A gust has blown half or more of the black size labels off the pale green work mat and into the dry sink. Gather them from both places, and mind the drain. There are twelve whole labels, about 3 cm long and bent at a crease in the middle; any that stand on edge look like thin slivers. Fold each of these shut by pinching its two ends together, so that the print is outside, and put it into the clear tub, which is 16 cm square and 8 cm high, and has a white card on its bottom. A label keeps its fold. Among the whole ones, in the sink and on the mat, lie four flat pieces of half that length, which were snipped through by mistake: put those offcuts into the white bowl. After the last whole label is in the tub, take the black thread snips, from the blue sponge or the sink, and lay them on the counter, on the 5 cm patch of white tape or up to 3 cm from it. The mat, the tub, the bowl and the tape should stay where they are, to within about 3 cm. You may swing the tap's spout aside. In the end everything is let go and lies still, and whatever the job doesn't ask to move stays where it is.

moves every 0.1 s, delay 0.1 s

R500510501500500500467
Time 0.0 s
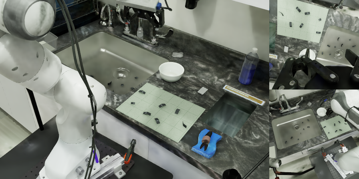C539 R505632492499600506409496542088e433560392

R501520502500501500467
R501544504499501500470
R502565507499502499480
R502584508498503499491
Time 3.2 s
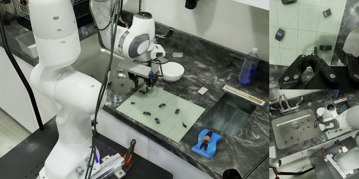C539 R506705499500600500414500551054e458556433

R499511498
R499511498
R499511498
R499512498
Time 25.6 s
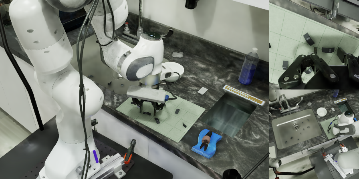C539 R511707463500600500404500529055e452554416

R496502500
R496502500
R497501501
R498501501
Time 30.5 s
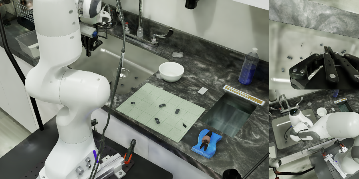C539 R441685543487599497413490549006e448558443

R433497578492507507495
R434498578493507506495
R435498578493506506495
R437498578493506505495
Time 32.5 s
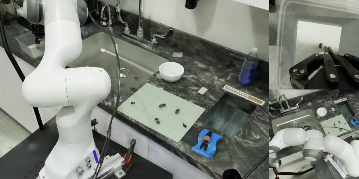C539 R366700593473595488424486563006e428609493

R504504502
R503504501
R502503501
R502501500
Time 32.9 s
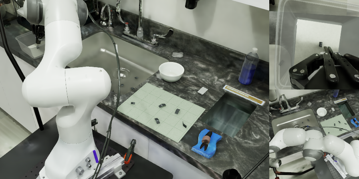C539 R367701594473596489424486564006e428609493

hold
R501498498
R500498498
R500498498
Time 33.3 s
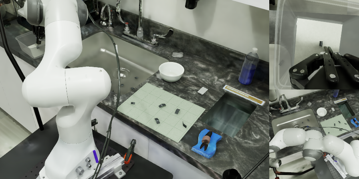C539 R367701595473596488424487564006e428610493

hold
hold
hold
hold
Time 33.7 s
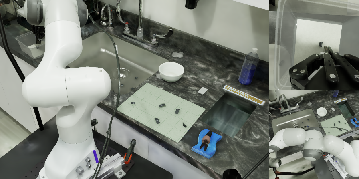C539 R367701594473596488424487564006e428610493

hold
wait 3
R501500499500500500514
R501500499500500500513
R503494499500500500512
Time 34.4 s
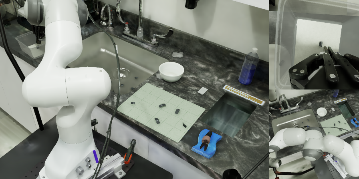C539 R367701594473595488424487564012e428610493

R505489498
R511476498
R515464496
R528452494
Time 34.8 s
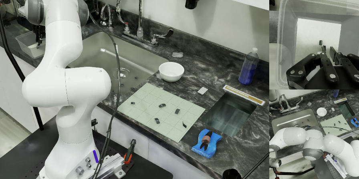C539 R368699595473595488425486564019e429609493

R539445491
R560453487499504499536
R576463484498507498536
R586481472496512497532
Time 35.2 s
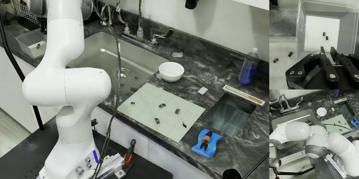C539 R383683596474596490427488568032e436598489

R588494462495517496523
R582503447495522496513
R575507436496526495500
R571507428496528494500
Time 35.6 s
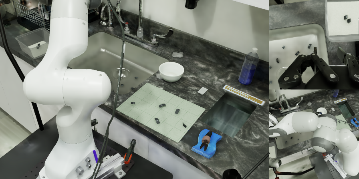C539 R406683588477596488438495578055e445586483

R569505423497530494500
R569503423498532494500
R570502424499534494500
R570502426499535494500
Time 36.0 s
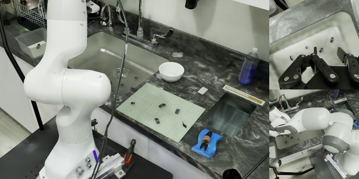C539 R427687569481597487461505592055e449572469

R569502428500536494500
R567502431501537494500
R566501433502537494500
R566501435502537494500
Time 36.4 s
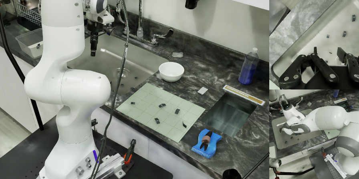C539 R449690548486598488495511599055e451563454

R566501436503537494500
R568501438503536493500
R569501439503535492500
R569501440504534492500
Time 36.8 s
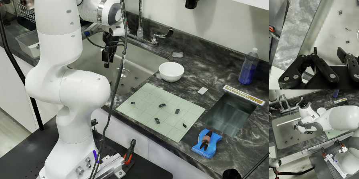C539 R472694526489599491536512593055e453558440

R569501441504534493500
R570501442505532493500
R570501442505531493500
R571501443505529493500
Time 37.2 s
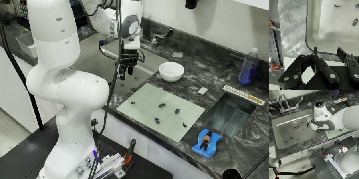C539 R490696508493600493561510579055e455556431

R571501444505528494500
R570501446505526494500
R571502447505524495500
R563506455505518495500
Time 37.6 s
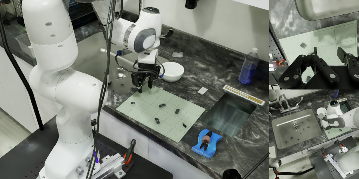C539 R511699489496600495581506559055e457555425

R556510463504513496500
R540515478503507496500
R529519489502503497500
R519515499502500498500
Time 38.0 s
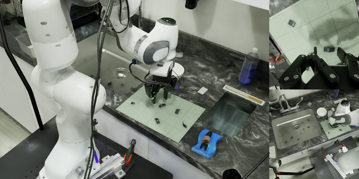C539 R524702476498600498589503546055e459555424

R515509503
R513503505503499498500
R514499507503500498500
R514497507504500498500
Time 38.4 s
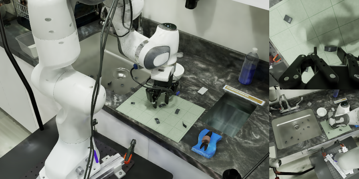C539 R524706475498600497589503546055e462556428

R513497507503500498500
R512497506
R509498504
R505500504
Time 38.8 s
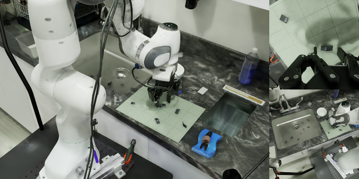C539 R527705476500600499589501546055e462556428

R502501502
R499501502
R498501501
R498500501
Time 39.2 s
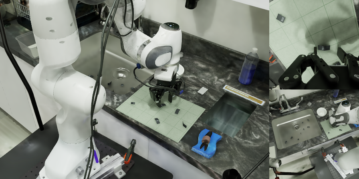C539 R528705476500600499589500546055e463556429

hold
hold
hold
hold
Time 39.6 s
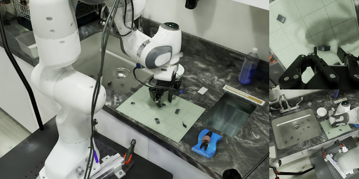C539 R528705477500600499588500547055e463556429

R498503501501499500500
R496506501501497500500
R495507500500497500500
R494509498
R495507497
R496505497
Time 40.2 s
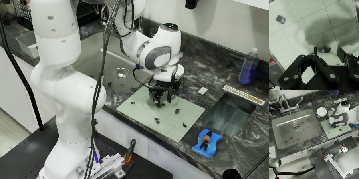C539 R528707477500600499588500548055e464557430

R496503497
R496502497
R496501498
R497501498
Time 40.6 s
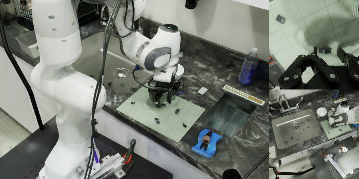C539 R527707477500600499588500548055e464557431

R498500498
hold
hold
hold
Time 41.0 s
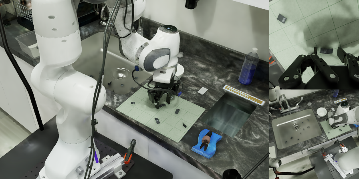C539 R527708477500600499587500549055e464557431

hold
R500498500501500500460
R500498500501500500460
R500499500501500500460
R499499499500500500460
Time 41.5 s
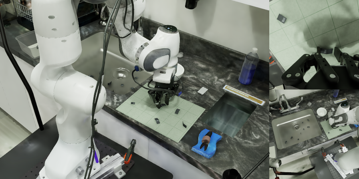C539 R527708477500600499587500549035e464557430

R499499499500500500470
R500499499500500500481
R500499499500500500491
R500500499500500500495
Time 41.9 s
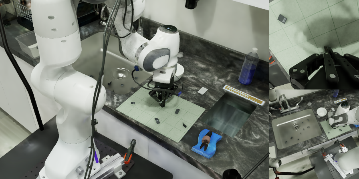C539 R527707477500600500587500549005e464557430

R500500499500500500495
R500500500500500500495
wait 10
R500492500
R500484500
R491471508499498501495
R481460514499496502495
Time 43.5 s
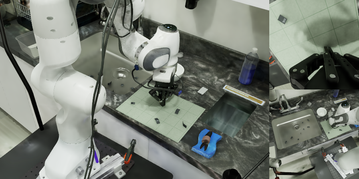C539 R526705477500600501587499550006e461556427

R461463532498492502495
R446469546498489502495
R433479556497485503495
R426487560496483503495
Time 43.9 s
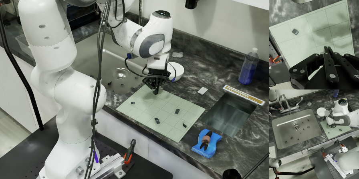C539 R517696487499600501581500558006e456555422

R425491561496482504495
R427491562497482505495
R429491564497480506495
R430492565497479507495
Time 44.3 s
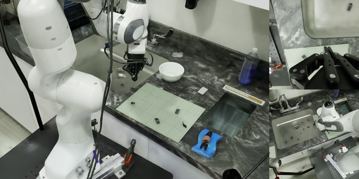C539 R492691507496600500565503576006e452555424

R430495566496477507495
R430497567496475507495
R430499568496474508495
R429500569497474508495
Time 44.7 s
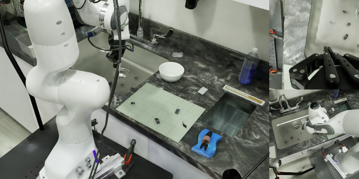C539 R474688522492600499548505588006e451555429

R429500570497474508495
R428501570497474508495
R427501571497473508495
R427501571498473509495
